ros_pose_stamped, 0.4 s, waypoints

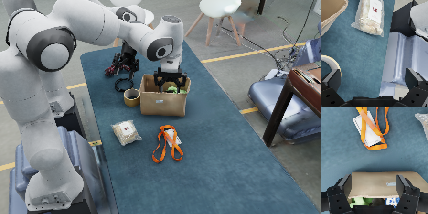R 504 -56 231, -1 0 -100, -93 37 0, 60. L 341 156 186, -40 -55 -73, -77 -23 60, 85. Camera 207 -906 1020, 20 68 -70, 96 -29 0
right_pose: {position: {x: 0.5043, y: -0.0557, z: 0.2314}, orientation: {x: 0.562, y: -0.827, z: 0.000, w: 0.004}}
right_gripper: {position: 0.0596}
left_pose: {position: {x: 0.3405, y: 0.1564, z: 0.1857}, orientation: {x: 0.784, y: -0.501, z: -0.024, w: 0.367}}
left_gripper: {position: 0.0850}

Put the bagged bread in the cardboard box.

right_pose: {position: {x: 0.5008, y: -0.1738, z: 0.2353}, orientation: {x: 0.563, y: -0.826, z: 0.001, w: 0.003}}
right_gripper: {position: 0.0599}
left_pose: {position: {x: 0.3012, y: 0.0510, z: 0.1632}, orientation: {x: 0.774, y: -0.565, z: 0.090, w: 0.271}}
left_gripper: {position: 0.0847}
